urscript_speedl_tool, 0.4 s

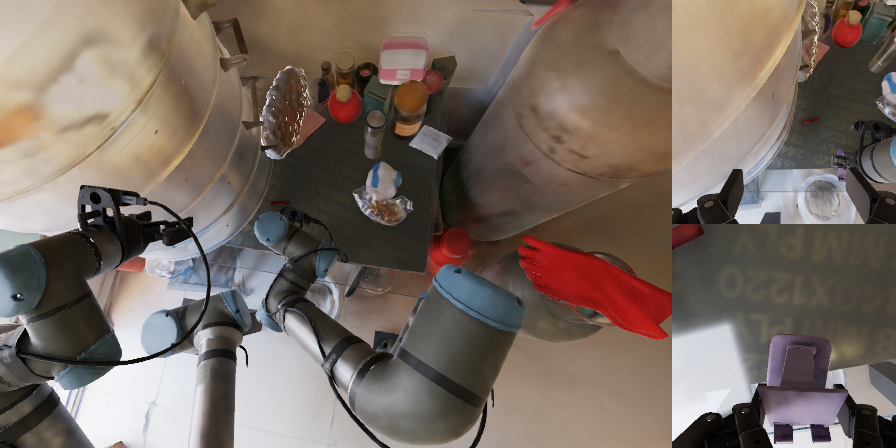R -201 998 154, 1 100 -1, 94 -1 -34, 60. L -387 619 167, 8 87 49, 99 0 -16, 88. Camera 1573, -8 97 23, 100 8 0

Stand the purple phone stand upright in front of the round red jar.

speedl(in_tool([0.058, 0.002, -0.037, 0.01, -0.01, 0.23]), a=5) # right
rq_move(200) # right
speedl(in_tool([0.000, 0.000, 0.000, 0.00, 0.00, 0.00]), a=5) # left
rq_move(0) # left
